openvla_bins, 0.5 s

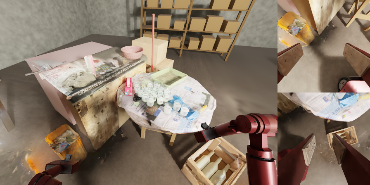R 334 230 634, -2 46 89, 96 -24 15, 29. L -408 428 747, -1 27 96, 100 2 1, 74. Base. Camera 762, 1 -79 -62

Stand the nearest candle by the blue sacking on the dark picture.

128 128 128 128 128 128 102 128 128 128 128 128 128 251 147 122 134
